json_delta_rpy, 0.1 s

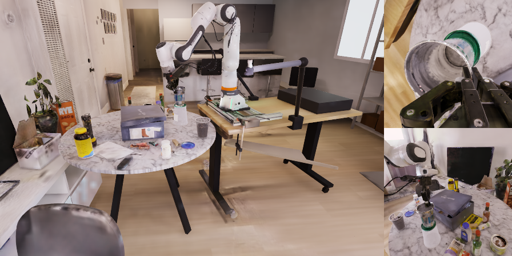R 409 -12 255, -30 -24 -92, 71 59 -39, 8. Camera 779 1530 635, -28 -88 -39, -95 30 0

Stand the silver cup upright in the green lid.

{}
